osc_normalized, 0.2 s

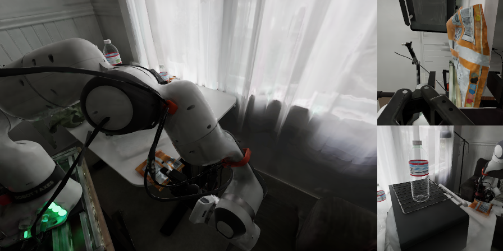R 320 -117 23, -29 95 8, -4 8 -100, 69. Camera 197 -503 565, 42 65 -63, 81 -59 -7

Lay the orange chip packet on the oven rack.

[-0.001, -0.002, -0.003, -0.004, -0.007, 0.000, -0.49]
